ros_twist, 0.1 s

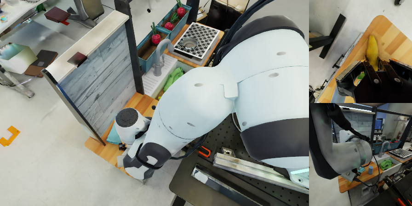R 525 248 13, 0 0 -100, 77 64 0, 22. Camera 316 408 848, 29 -43 -86, -83 -55 0

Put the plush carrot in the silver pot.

twist: {linear: {x: -0.001, y: 0.003, z: 0.155}, angular: {x: 0.00, y: 0.00, z: 0.00}}
gripper: {position: 0.000}
